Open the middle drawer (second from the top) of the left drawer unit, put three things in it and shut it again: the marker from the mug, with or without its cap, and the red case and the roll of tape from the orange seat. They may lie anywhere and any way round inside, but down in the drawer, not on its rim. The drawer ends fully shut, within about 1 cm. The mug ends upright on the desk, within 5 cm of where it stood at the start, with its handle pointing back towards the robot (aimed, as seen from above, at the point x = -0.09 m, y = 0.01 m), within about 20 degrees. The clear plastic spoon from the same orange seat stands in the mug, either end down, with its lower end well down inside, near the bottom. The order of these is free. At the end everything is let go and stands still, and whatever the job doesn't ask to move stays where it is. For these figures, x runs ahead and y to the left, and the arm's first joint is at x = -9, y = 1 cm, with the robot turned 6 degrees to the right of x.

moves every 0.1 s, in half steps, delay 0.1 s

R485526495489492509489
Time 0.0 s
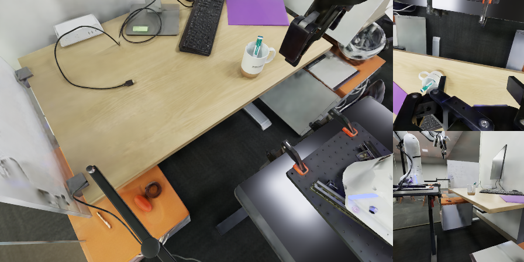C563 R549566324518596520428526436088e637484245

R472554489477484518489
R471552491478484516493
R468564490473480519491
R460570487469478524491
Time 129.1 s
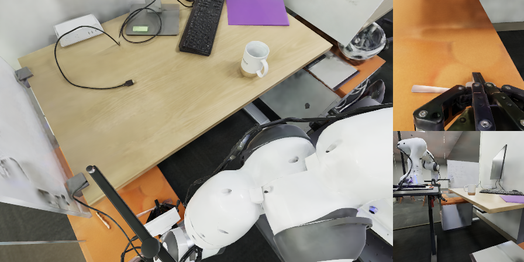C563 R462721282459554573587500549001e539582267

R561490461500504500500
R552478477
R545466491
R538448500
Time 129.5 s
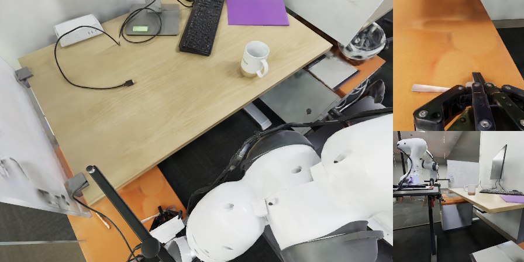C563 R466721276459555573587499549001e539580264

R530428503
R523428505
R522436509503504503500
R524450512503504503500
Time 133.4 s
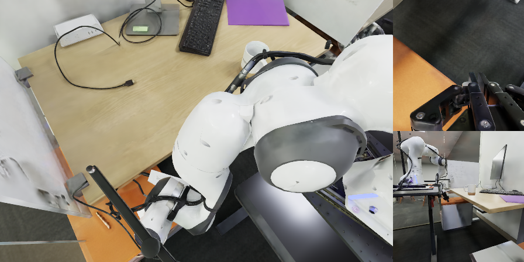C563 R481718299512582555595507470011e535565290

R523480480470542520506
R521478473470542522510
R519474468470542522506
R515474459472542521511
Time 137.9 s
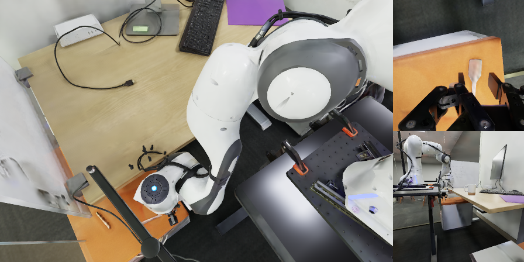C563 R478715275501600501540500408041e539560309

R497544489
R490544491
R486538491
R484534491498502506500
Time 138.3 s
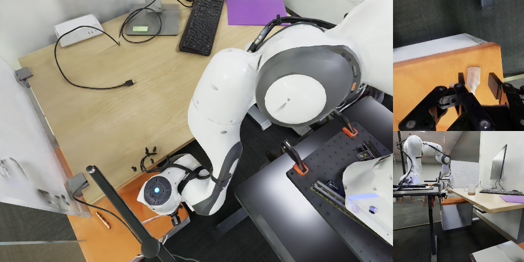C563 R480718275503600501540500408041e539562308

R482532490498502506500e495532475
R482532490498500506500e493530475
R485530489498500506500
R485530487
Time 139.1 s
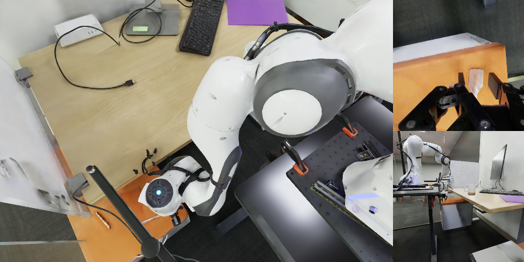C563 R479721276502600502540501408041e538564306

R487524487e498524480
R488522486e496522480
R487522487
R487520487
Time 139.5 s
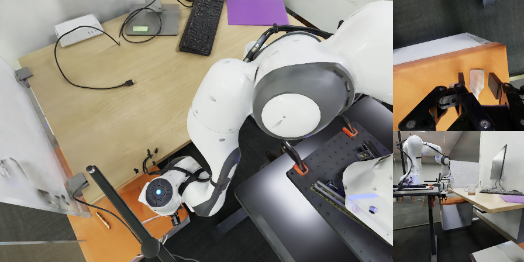C563 R479722276502600501538501408041e538565306

R489518490
R494514494
R496510499
R498504499
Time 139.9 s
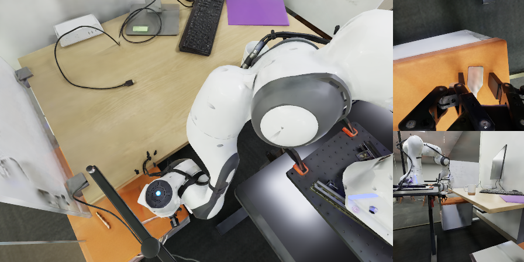C563 R478724274501600500539500408041e538567304

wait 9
R504500501
R504498501
R504498501
R504498501
R504496501500500500460
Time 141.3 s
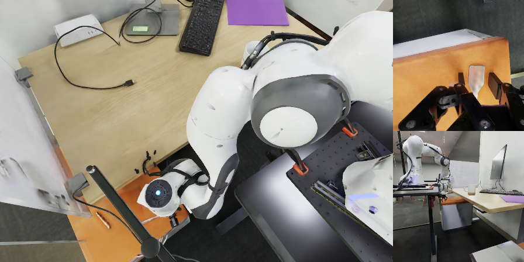C563 R477724274500600500539500408041e538567304

R504496501500500500460
R504498499500500500463
R508494501500500500474
R508488501500500500478
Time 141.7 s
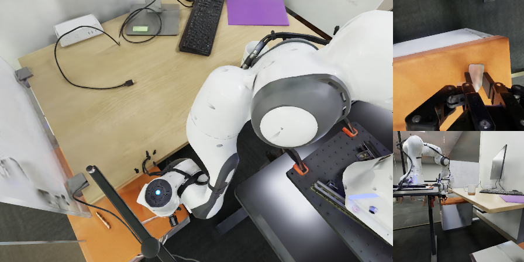C563 R477724274500600500539500408023e538567304

R508488501500500500478
R508488501501500498478
R508488501
R508488501
R508488501
R508488501
R508488501
R508488502
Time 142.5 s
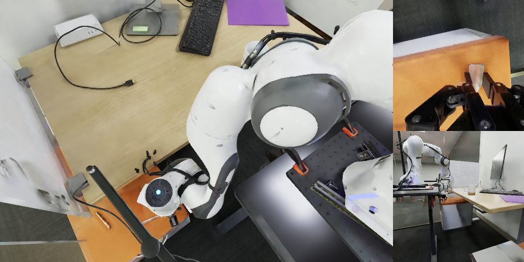C563 R477724274500600499540500408023e538567304

R505488504
R503488505
R500474506
R498460508
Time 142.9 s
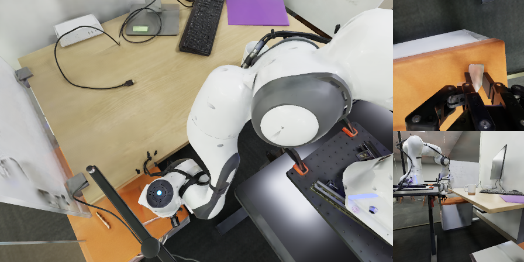C563 R478723273501600499540499408023e538566304

R498438508
R498422506
R499436502
R503454499
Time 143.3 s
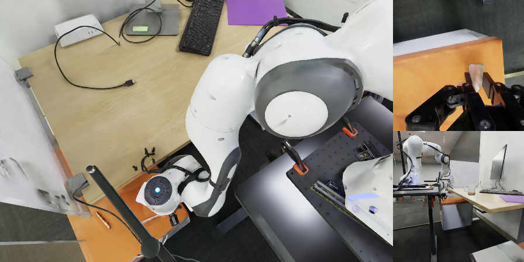C563 R478716275500600500541500409023e537560305

R505476497
R506490496
R503496497
hold
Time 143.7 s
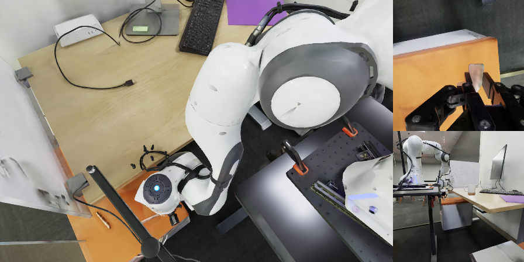C563 R478712275500600500541500409023e538555306

R496496499
R494496498
R496498501
R496500501
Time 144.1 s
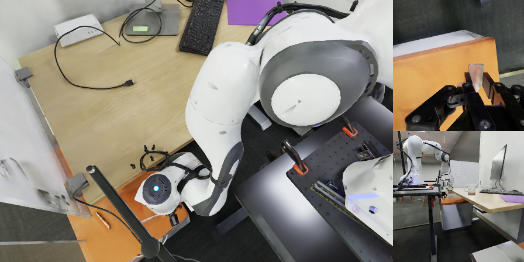C563 R479712274501600500539499408023e538555306

hold
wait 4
R513470531507494498490
R531438560514486494490
R546404584520480490490
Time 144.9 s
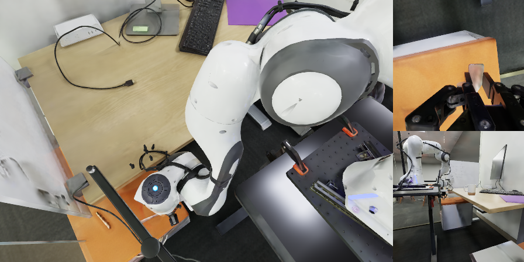C563 R479711276501600501540500408023e538553306

R559382599523476486490
R566368601526474483490
R571364599525472481490
R574364591524472478490
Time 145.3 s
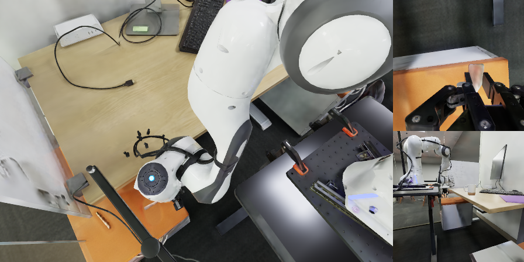C563 R484697290507599514547509412023e541539309

R574364585523474476490
R573366580519478473490
R570366577517480472490
R568368576514482471490
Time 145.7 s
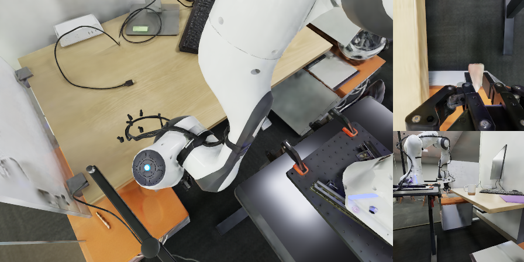C563 R492678304516594529557515419023e547522310

R564370575512484470490
R563374579510486470490
R558376580510488470490
R555382585509490471490
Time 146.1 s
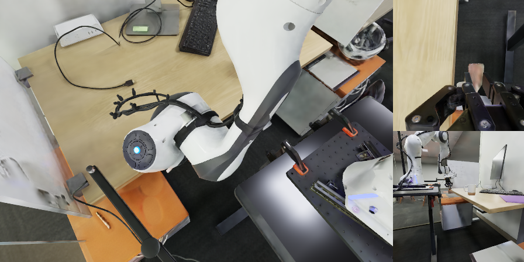C563 R500660318528588540564514425023e554509309

R552386586507492473490
R549390589507494473490
R546394591505496472490
R541398593504498474490
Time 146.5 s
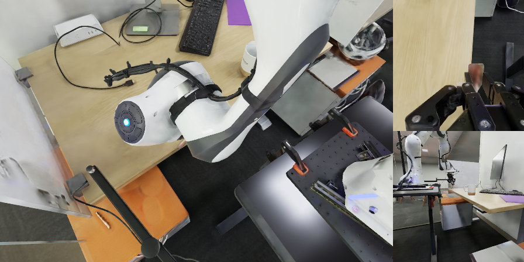C563 R508642334539579548568511427023e561500307

R538402596504500474490
R533406599504502476490
R529408600504504476490
R526410601503504478490
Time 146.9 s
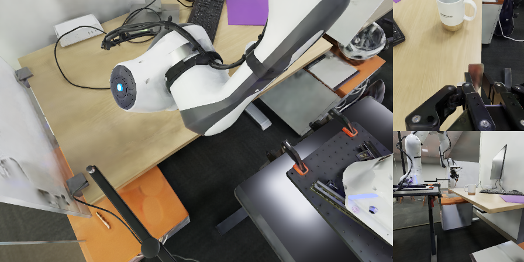C563 R515626351550568553568507427023e566496307

R526410603503506478490
R525410605503504478490
R523410606503504478490
R510440575499500485490
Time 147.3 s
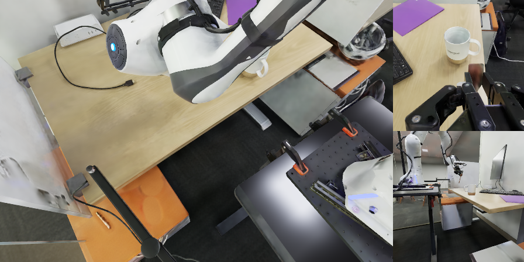C563 R521612367560559554565504424023e569494308

R497470543496498492490
R488494517495496496490
R486502506494494498490
R486504504494494498490
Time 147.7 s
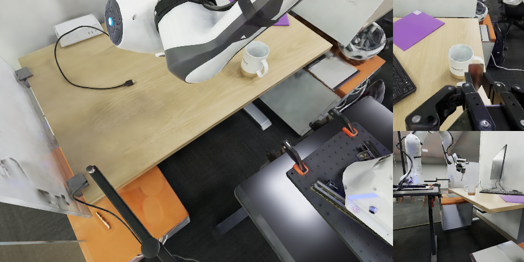C563 R524605374564555553563502422023e570494309

R484504503494494498490
R486506504496494499490
R487506502
R489508501
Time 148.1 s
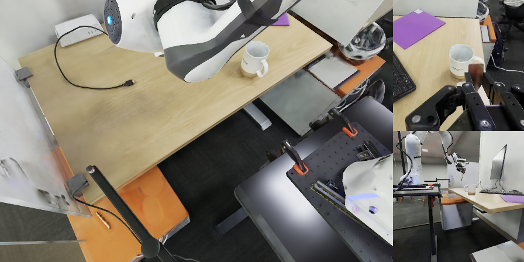C563 R523605374564555554564500423023e570494309

R491508501
R495508503
R497506503
R499504504
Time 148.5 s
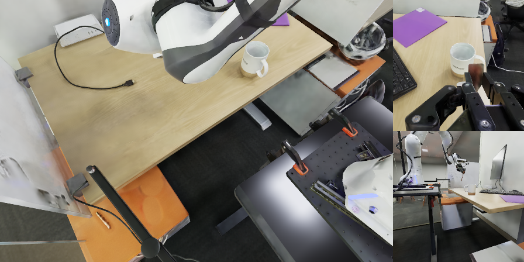C563 R522606374563556554565500424023e569494309

hold
hold
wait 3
R524496518
R547494536501500498490
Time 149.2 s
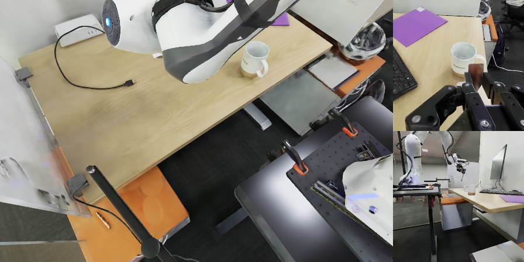C563 R522606375563556554565500424023e569494309

R557492544
R573490549501500498490
R580486551
R574484543501500498490
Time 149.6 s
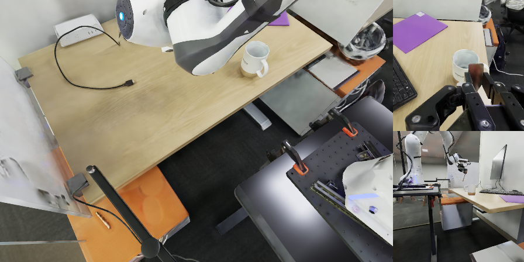C563 R528606382564554554565500424023e570494310

R579482542
R581482543503498499490
R574484537
R578486540503498499490
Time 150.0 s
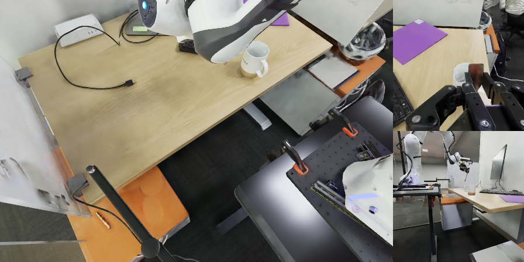C563 R537605391565552555564500423023e574492312

R581486543501498496490
R574486537
R576488539501498496490
R579488542503498497490
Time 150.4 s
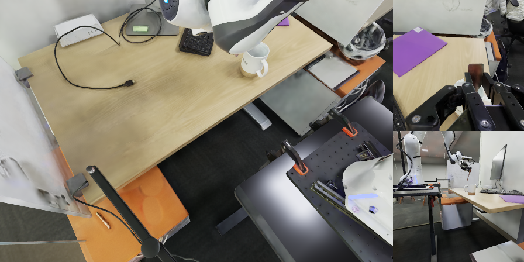C563 R547605399567549556565500424023e577491313

R572490538
R576494539503500497490
R577496542506500496490
R570498537506500496490
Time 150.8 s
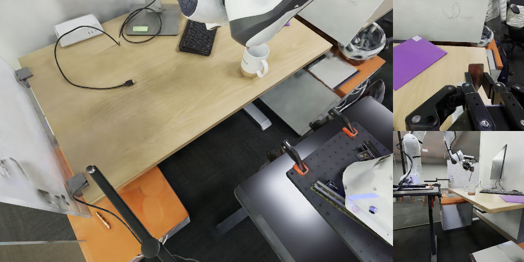C563 R557604407568546558565499424023e580490315

R566518536506500496490
R562540535506500496490
R547544524
R527562507
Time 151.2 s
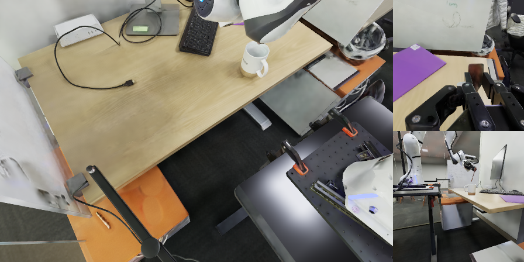C563 R566605414569541559566498425023e581491317

R506574494
R494582487504502506490
R486588485504502506490
R483584486505502504490
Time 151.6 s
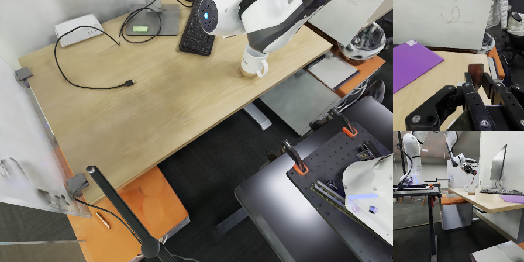C563 R568615413569541559566497425023e578496321

R482576490505502504490
R483564493505504504490
R489542496505504504490
R490534497504504506490
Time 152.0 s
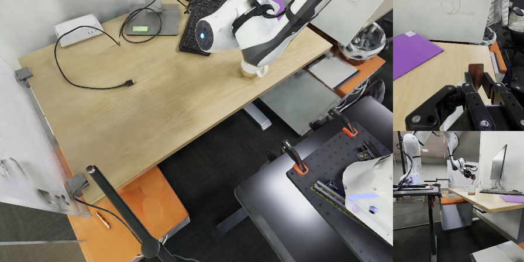C563 R566626411569541560566497425023e573502325

R493528496504504506490
R494526494504504506490
R494526494505502504490
R494526492505502504490
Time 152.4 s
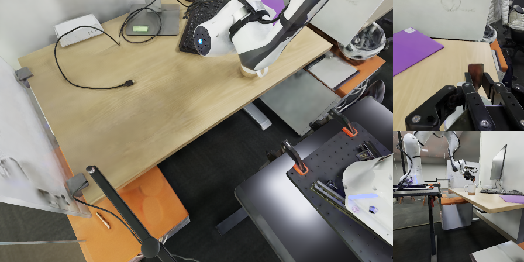C563 R565629411569541559566497425023e571504326

R494526492505502504490
R494526494504504506490
R496522494504504506490
R497516495504504506490
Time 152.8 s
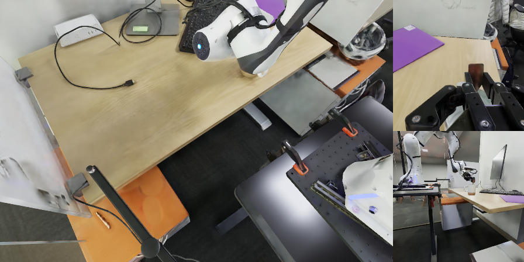C563 R565632411569540560566497425023e570506327

R497510495504504506490
R497508495503502505490
R499506496503502503490
R499506496503502503490
R499506496
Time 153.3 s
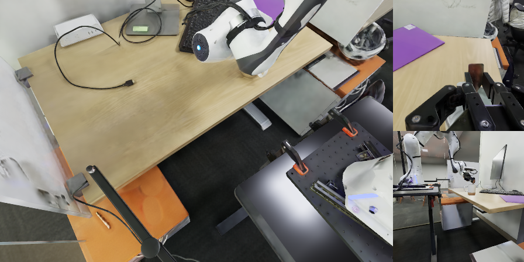C563 R564634411569541560566498425023e570507328

R501504496
hold
hold
R504498499
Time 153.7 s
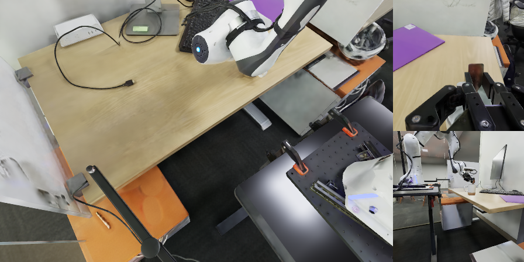C563 R564634410569541560566500425023e569507328

R504498499
R504498499
R503498499
R503496499
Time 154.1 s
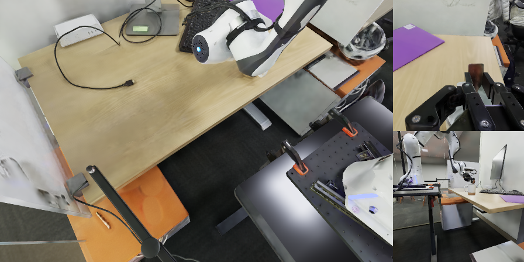C563 R564634410569541560565500424023e570508328

hold
R500498500500500500526
R500498500500500500526
R500498500500500500526
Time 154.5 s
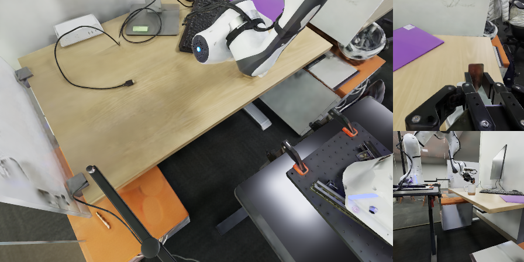C563 R564634410569541559565500424027e570508328

R500498500500500500516
R500498500500500500506
hold
R482482484
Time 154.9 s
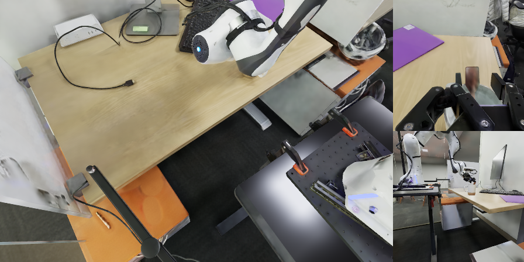C563 R564634410569541559565500424048e570507328

R466466470
R439444447
R420426428
R427430428
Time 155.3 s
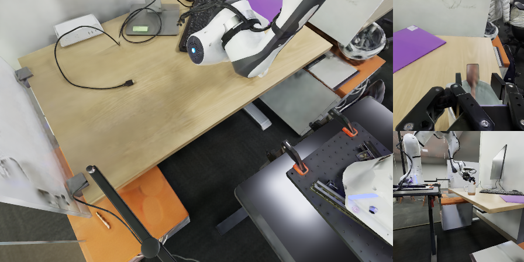C563 R559631407569540560566501425048e569506326

R442442437
R463460452494502498500
R482474465494504498500
R490482472492504498500
